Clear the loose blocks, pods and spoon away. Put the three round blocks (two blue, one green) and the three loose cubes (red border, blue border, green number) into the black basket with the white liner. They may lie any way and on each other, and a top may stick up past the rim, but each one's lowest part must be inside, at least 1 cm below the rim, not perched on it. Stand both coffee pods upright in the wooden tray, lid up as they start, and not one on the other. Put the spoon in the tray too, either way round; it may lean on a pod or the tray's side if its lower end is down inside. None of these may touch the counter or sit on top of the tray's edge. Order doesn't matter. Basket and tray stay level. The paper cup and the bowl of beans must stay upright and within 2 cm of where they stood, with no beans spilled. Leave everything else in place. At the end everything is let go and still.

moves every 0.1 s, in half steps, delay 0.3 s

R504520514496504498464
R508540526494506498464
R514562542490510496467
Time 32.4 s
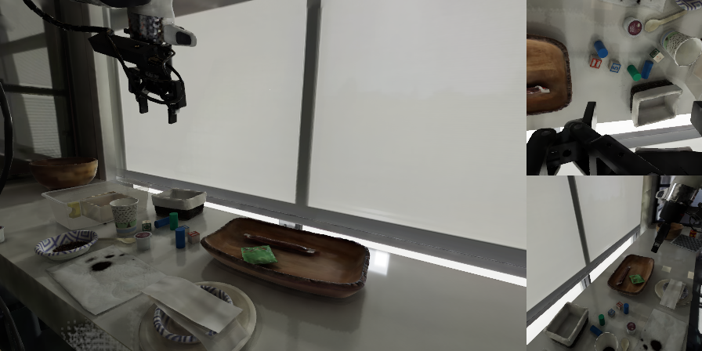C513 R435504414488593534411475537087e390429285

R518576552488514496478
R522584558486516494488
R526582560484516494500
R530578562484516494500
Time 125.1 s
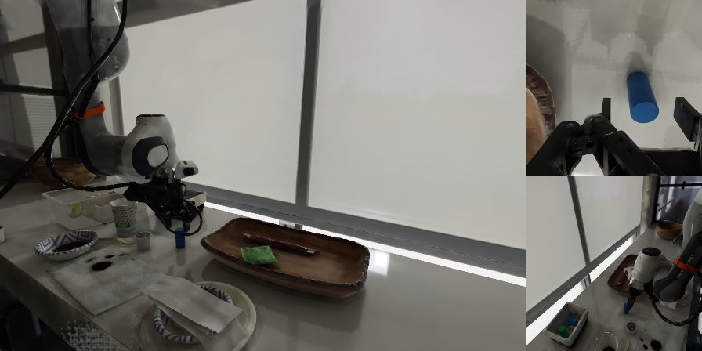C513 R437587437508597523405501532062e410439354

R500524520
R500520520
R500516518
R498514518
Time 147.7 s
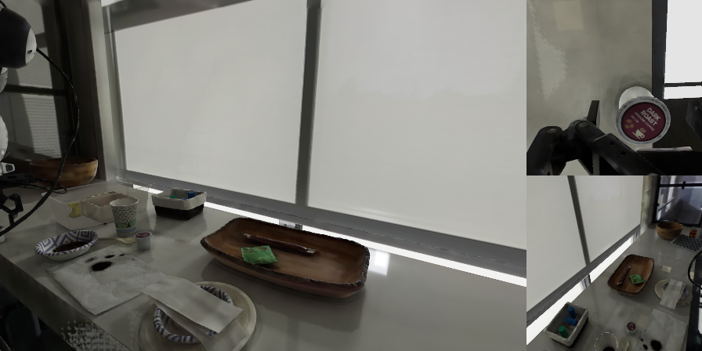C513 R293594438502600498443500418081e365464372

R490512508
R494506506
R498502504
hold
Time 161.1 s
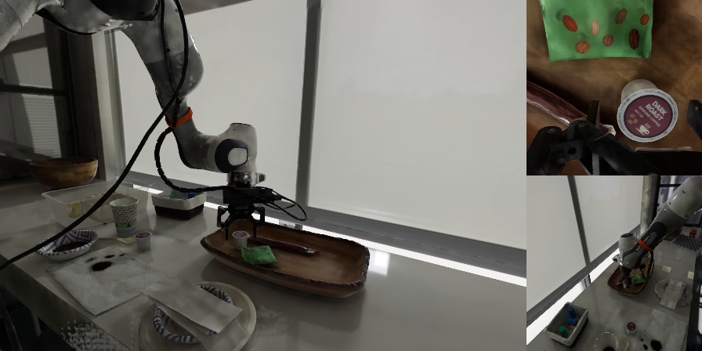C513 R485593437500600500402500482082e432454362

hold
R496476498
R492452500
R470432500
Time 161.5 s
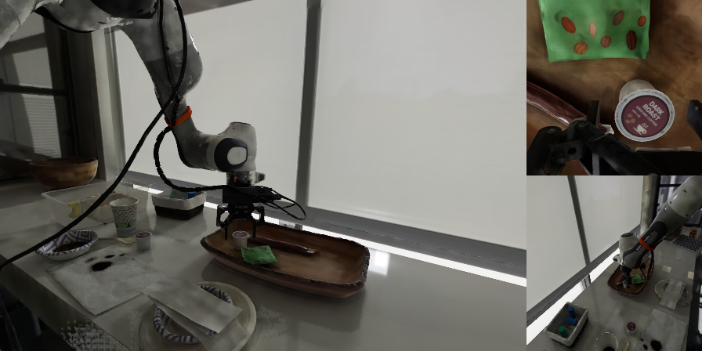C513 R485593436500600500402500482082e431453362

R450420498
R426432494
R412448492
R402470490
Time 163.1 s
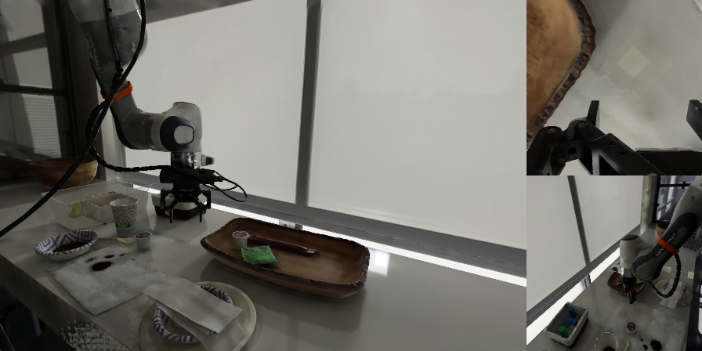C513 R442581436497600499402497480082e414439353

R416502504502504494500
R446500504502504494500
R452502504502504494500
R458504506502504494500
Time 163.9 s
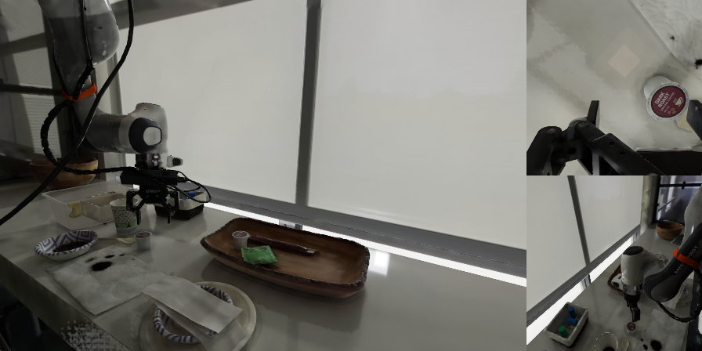C513 R418583435497600499402497480082e407437352

R482510508
R482512510500504494500
R482514512500502494500
R484514512
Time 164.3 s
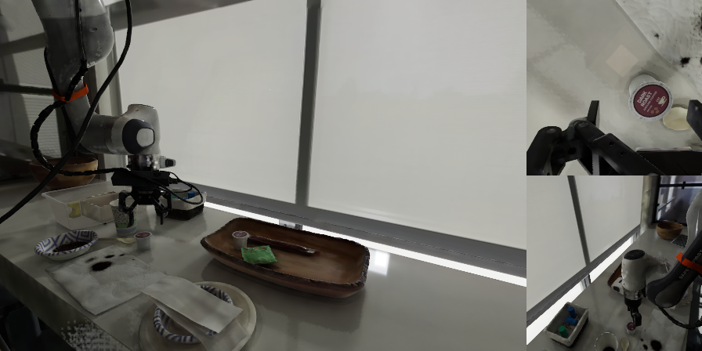C513 R414584435497600499402497480082e405437352

R486518514
R490518514
R494518514502504496500
R498516514502504496500
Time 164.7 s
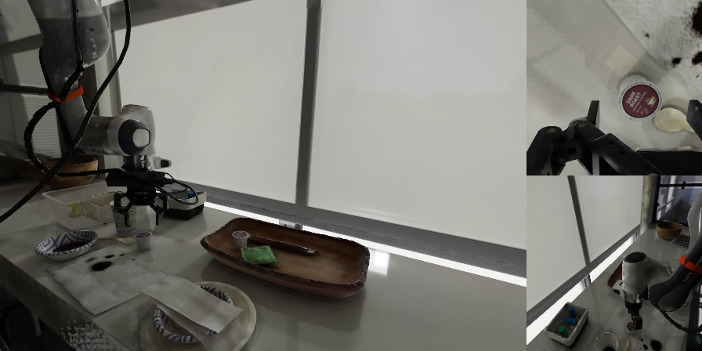C513 R411584434498600499402498480082e404437352

R500512514
R500512514
R500510516
R502510514
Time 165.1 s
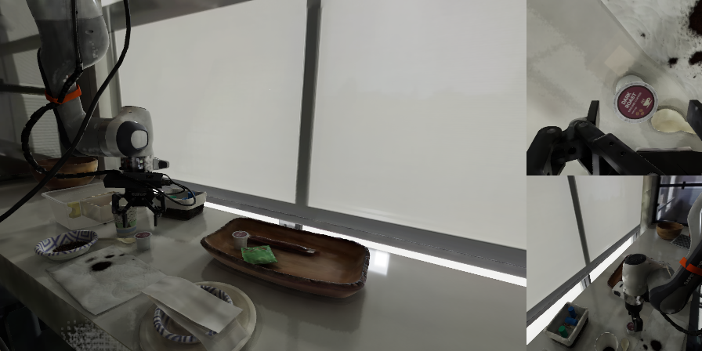C513 R409585434498600499402498480082e404437353

R502508512
R504504510
R506502508
R504500506
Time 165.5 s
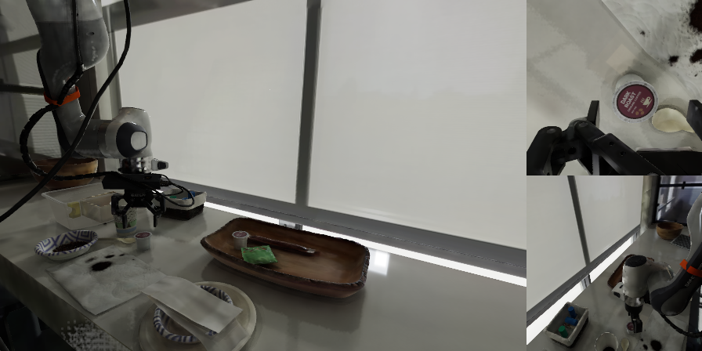C513 R409586435499600500402499481082e404438354

hold
hold
hold
hold
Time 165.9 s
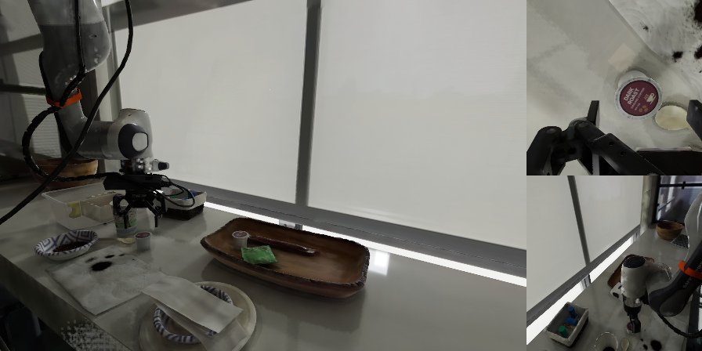C513 R409587436500600500402500482082e404438355

R500498496
R500498496
R500498496
R500498496
R500498496
R500498496
R500498496
R500498496
R500498496
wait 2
R500514498
R500526498
R500532500
R500536502
R500536506
R500534510
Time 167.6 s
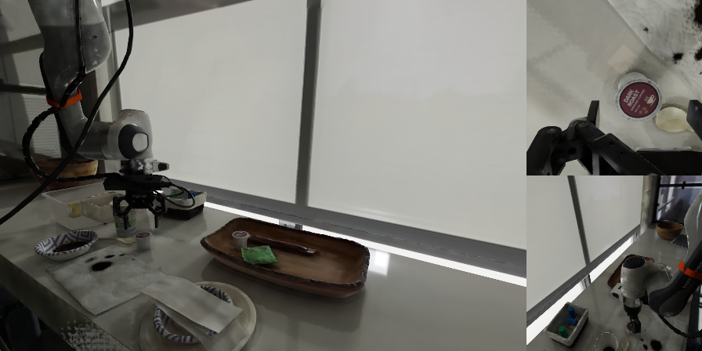C513 R409588435500600499402499482082e404439355

R500532512
R500532514
R500530514
R500528516
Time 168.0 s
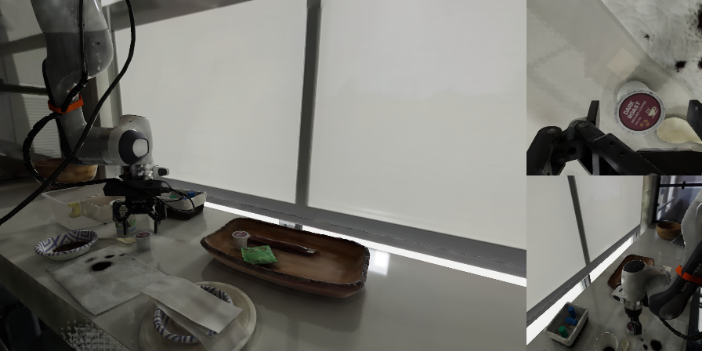C513 R409591434499600498402499482082e404440358

R500522516
R500516518
R500512518
R500510518
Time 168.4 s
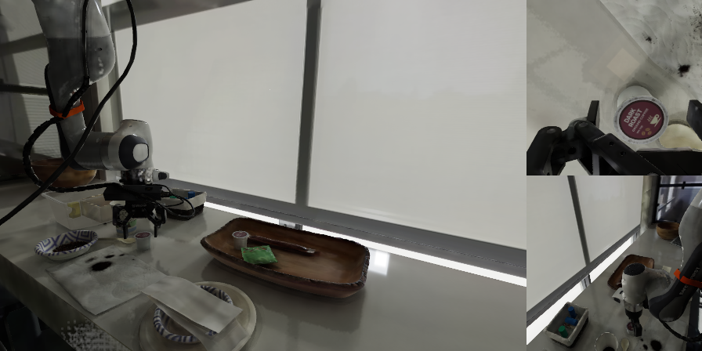C513 R409594434499600498402499482082e405442359

R500510518
R500510516
R500510514
R500508510
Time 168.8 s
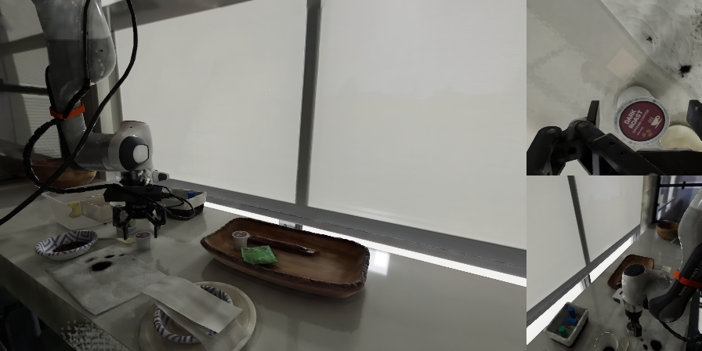C513 R409595434499600498402499482082e405442360

R500504506
hold
hold
hold
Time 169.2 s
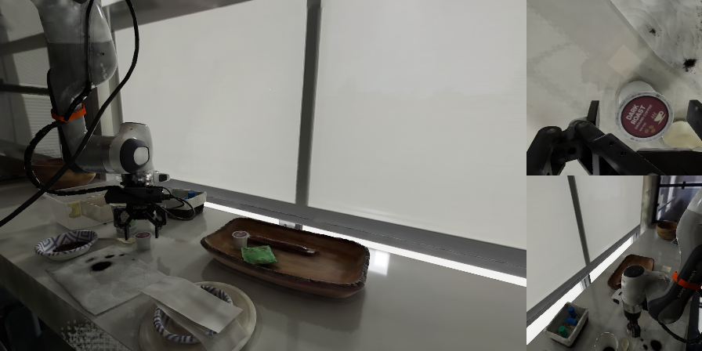C513 R409596436500600500402500482082e405443361

hold
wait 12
R500498496500500500460
R500498496500500500460
R500498496500500500460
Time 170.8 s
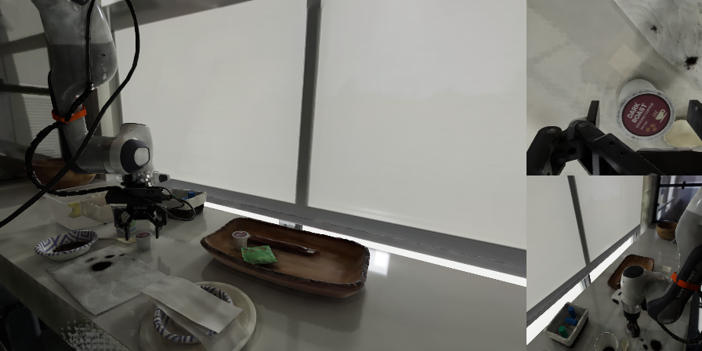C513 R409596436500600500402500482082e405443362

R500500496500500500460
R500500496500500500460
R500500496500500500460
R500500498500500500460
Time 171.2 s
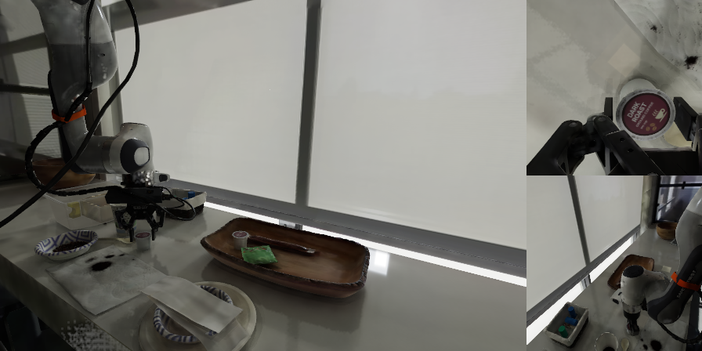C513 R409596436500600500402500482054e405443361

R500500500500500500460
hold
hold
hold
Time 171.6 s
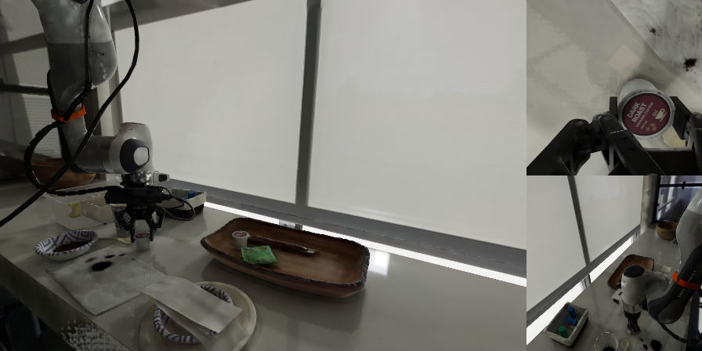C513 R409596436500600500402500482051e405443361

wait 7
R504474502
R506448500
R524416494
R540394484
R560398472
R572412464
R580438460
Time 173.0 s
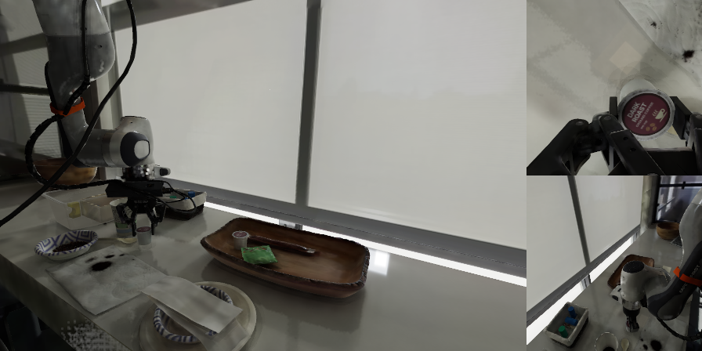C513 R411590437500600501402501482051e405440357

R580458460496496504490
R582476460496496506490
R582484464496496506490
R582492466498496506490
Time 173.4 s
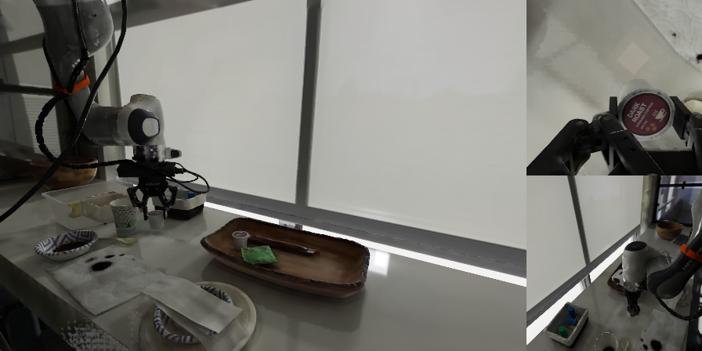C513 R422576435502600501401502483051e406434347

R582496468498496506490
R582498468498496506490
R584500470498496506490
R584500472498496506490
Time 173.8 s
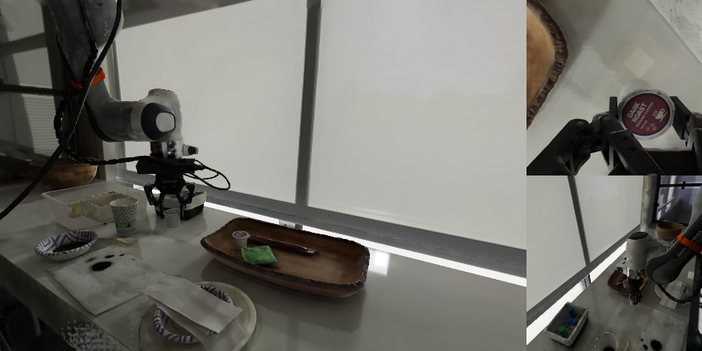C513 R437574430502600501401502483051e409433344

R586500476498496506490
R586500480498496506490
R588502482498496506490
R588506484498496506490
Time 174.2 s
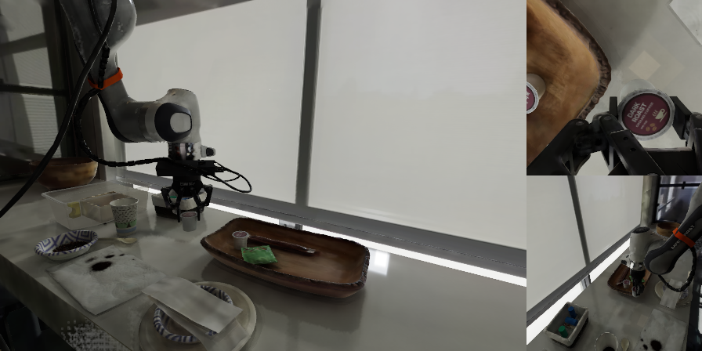C513 R450574425502600500401502483050e412433343

R590510486498498508490
R592514488498498508490
R594514488500496508490
R594516490500496506490
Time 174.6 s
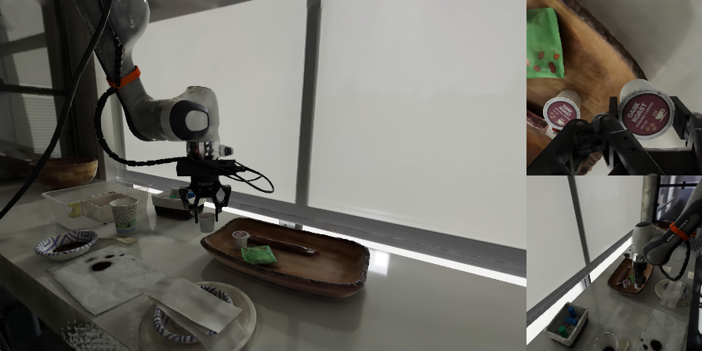C513 R464572420503600500401503483050e415433342

R594516490500496506490
R592516490498496506490
R594514490498496508490
R594516490498496508490
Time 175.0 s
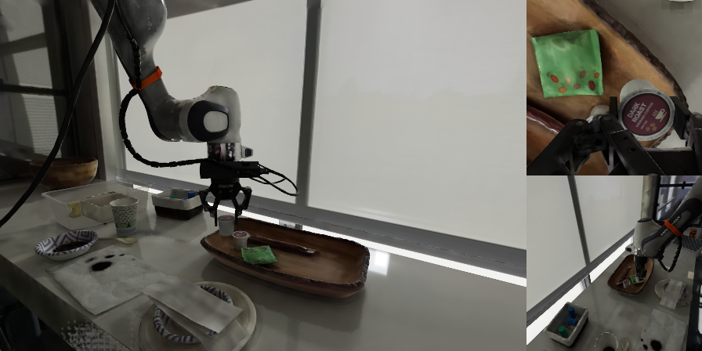C513 R478572417503600500401503484050e419435343

R596516490500496508490
R596520490500496506490
R596522492500496506490
R596530492500496508490
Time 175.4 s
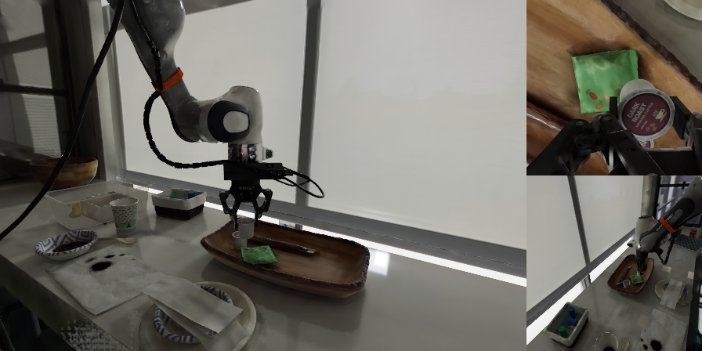C513 R492572413503600500401503484050e424437344

R596534492500496508490
R594546494502496508490
R590556494502496508490
R562550502502494508490
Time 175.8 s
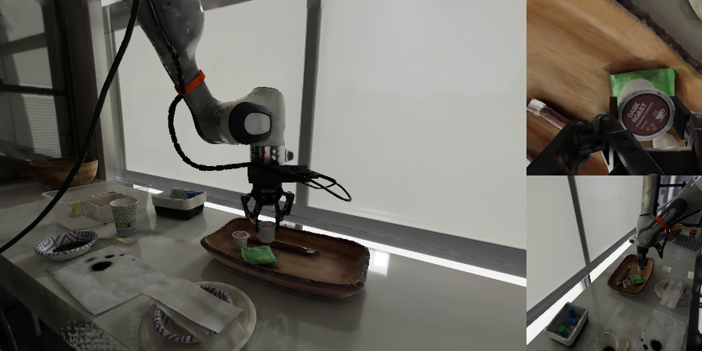C513 R506573409503600499401503484050e430440346

R550558506502494508490
R540562510502496508490
R536562510502496506490
R528552512502496506490
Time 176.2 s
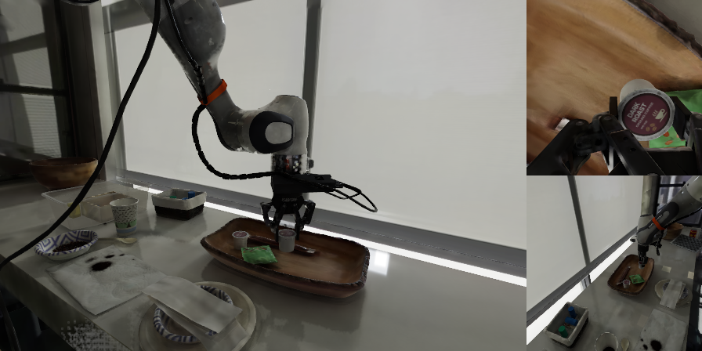C513 R518577405503600499401502484050e437446349

R522550514504496506490
R518546516506496506490
R514546516506496506490
R512544516506496504490
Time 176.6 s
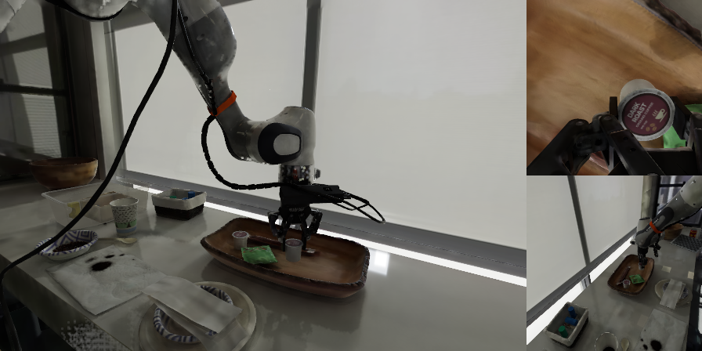C513 R522583404502600497401501483050e440450351

R512542516506496504490
R510540516506496504490
R510540516506496504490
R510540516506496504490
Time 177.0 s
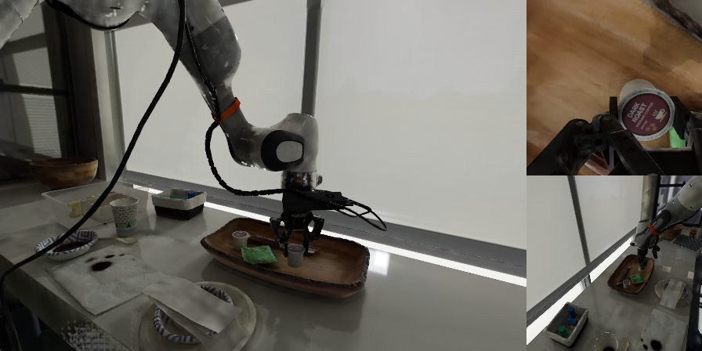C513 R523587404501600497401501483050e442453352

R510534516508498504490
R508530516508498504490
R508524516508496504490
R506522516506496504490
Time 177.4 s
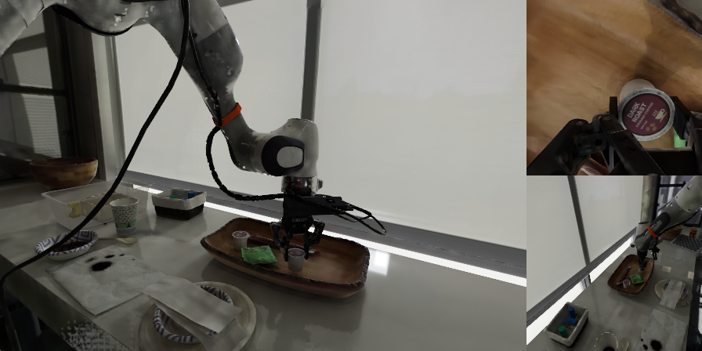C513 R524590404501600497401501483050e443454353

R506520516506496504490
R504520516506496504490
R504518512506498504490
R506514508
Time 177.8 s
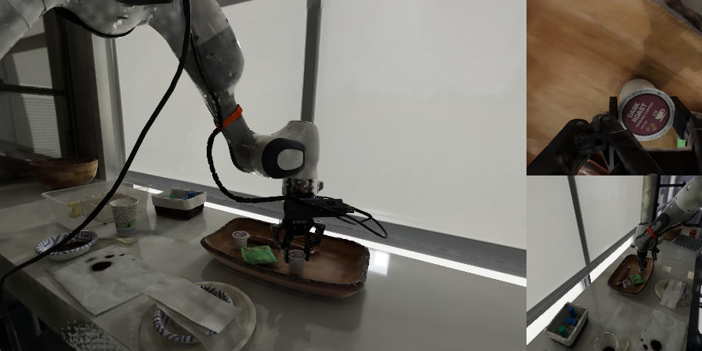C513 R524591404501600497401501483050e444455354

R504508504
R502504502
R498504500
R496504500
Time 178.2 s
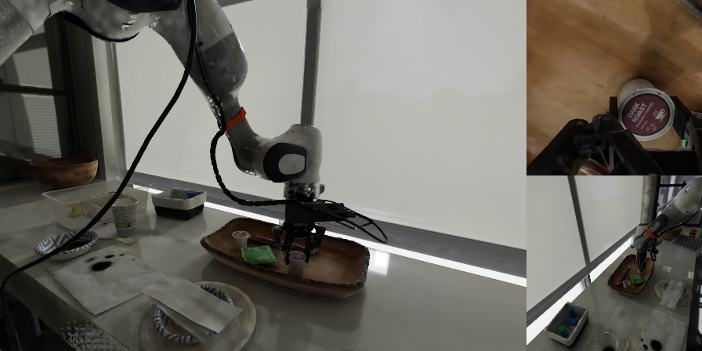C513 R525593406500600500402500482051e446457354

R496504500
R496504500498500500527
R496504500498500500527
R496502500498500500527
R498500500498500500520
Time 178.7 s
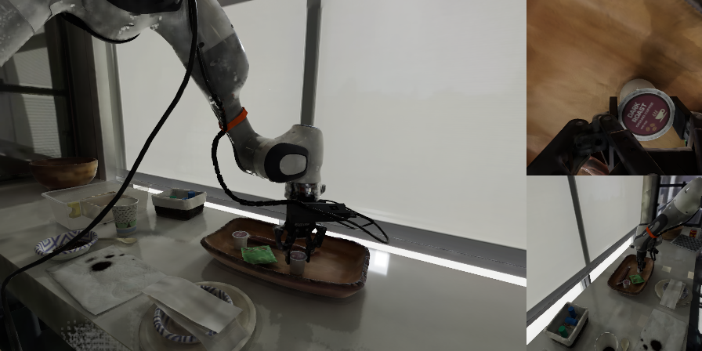C513 R525593406500600500402500482051e446457354

R502492500500500498510
R504488500
R504488498
R500490498
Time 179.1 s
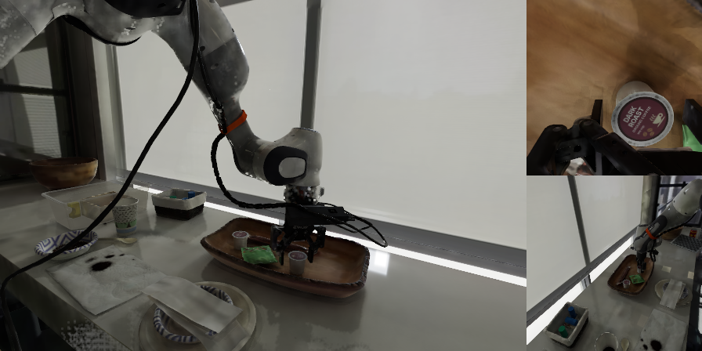C513 R524595406499600500402499481077e446458354

R500492496
R498492494
R498494494
R496494494
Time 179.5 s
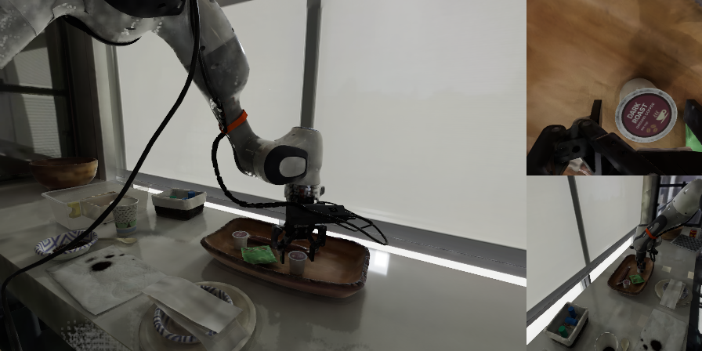C513 R525594407499600500402499481077e446458354

R494496496
R494498496
R494500496
R492476496
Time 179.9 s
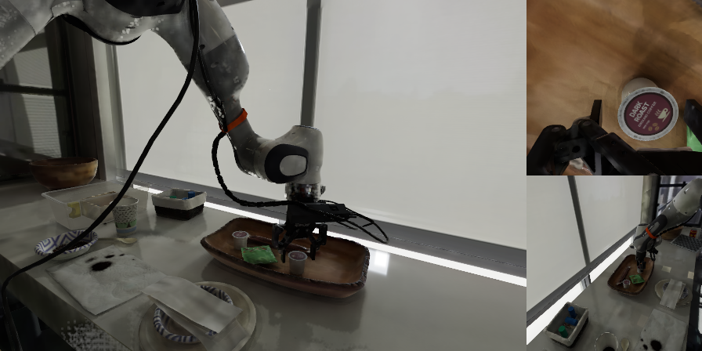C513 R526593407500600500402500482077e446458354

R488450498
R470430506500494500500
R448418510502486502500
R424430514502482504500
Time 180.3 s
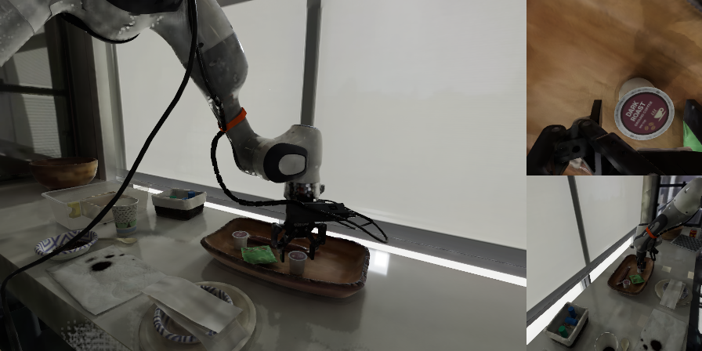C513 R525592407500600500402500481077e445456354

R410448516502478504500
R402470518504476504500
R400486518504476504500
R402498520504476502500
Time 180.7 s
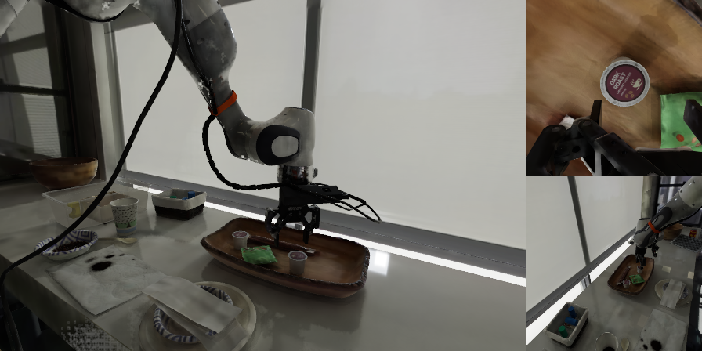C513 R519582409500600502403501477077e440450351

R406502522506476502500
R408502524506474502500
R412502524506474502500
R412500526508476500500
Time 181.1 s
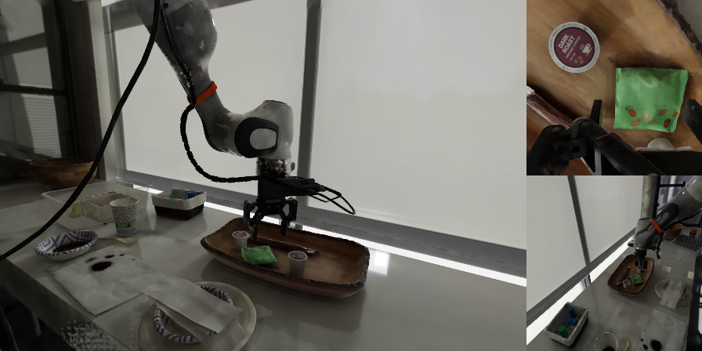C513 R504580413498600503406499467077e434444348

R412500528508476500500
R412498528508476502500
R412498530508476502500
R412498530508478504500
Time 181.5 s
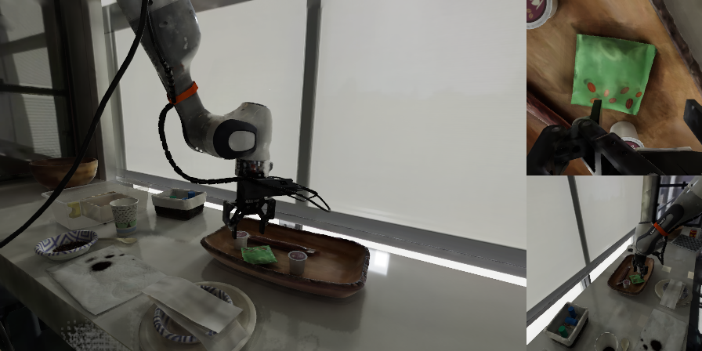C513 R490581416496600505410499456077e430441347

R412498532510478504500
R412498532510478504500
R412498532508478504500
R412498534508478504500
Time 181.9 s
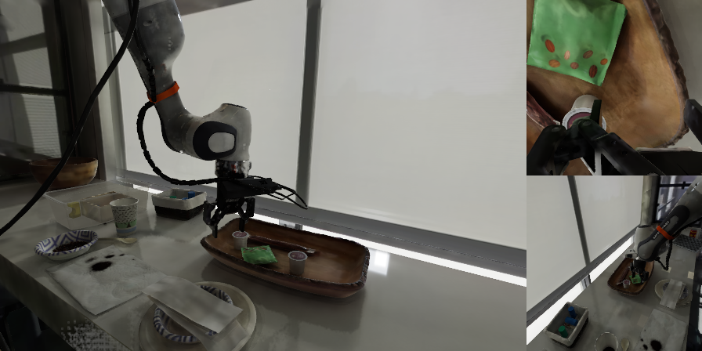C513 R476582420494600506415498447077e426439347

R412498534508478504500
R414498536510478504500
R414498536508478504500
R414498536508478504500
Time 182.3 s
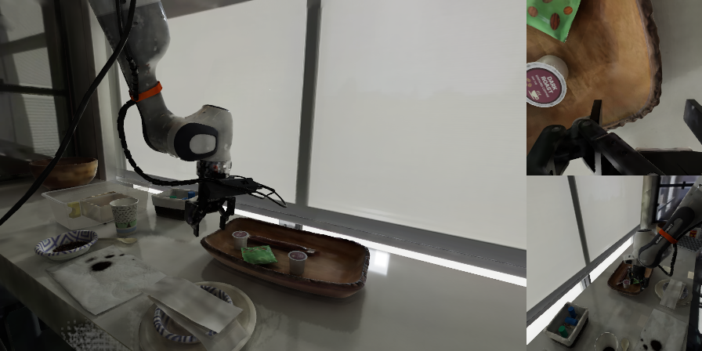C513 R462583424491599508422498438077e423438347

R414498536508478504500
R412498536508478504500
R412498536508478504500
R412498538508478504500
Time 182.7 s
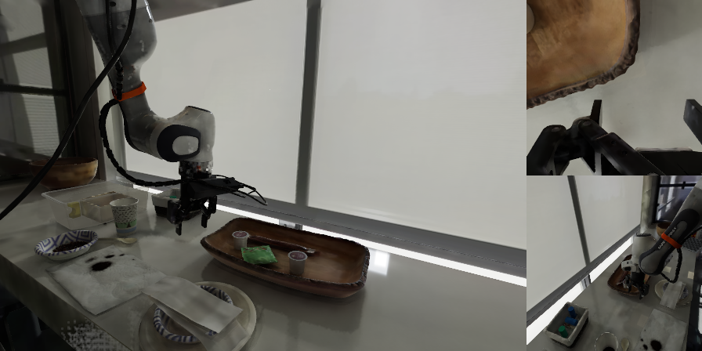C513 R448584428489599509429498430077e420437347

R414498538508478506500
R414500540508478506500
R414500540508478506500
R412504542508478506500
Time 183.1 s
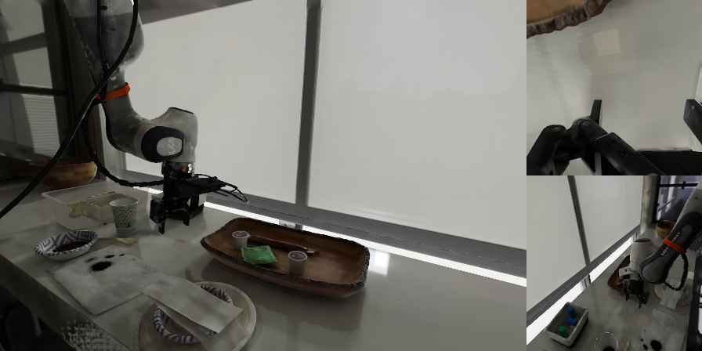C513 R434584431486599509437498423077e417437349

R412506544508480506500
R410512544508480508500
R410516546506480508500
R438514540506484506500
